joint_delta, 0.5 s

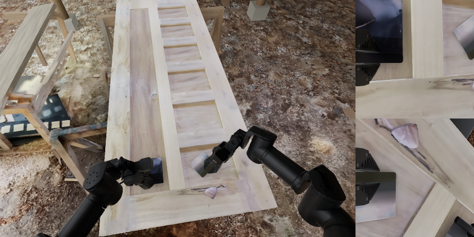R joints -65 -30 81 -48 -7 -23 76, 503 -121 9, -19 39 -90, 81 58 7, 20. L joints -47 46 -55 -89 -3 31 -73, 476 173 23, 1 -37 -93, -100 2 -1, 20. Camera 217 75 943, 54 -7 -84, -14 -99 0

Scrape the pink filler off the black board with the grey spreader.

R500500500500500500500480 L502489508544497467501480
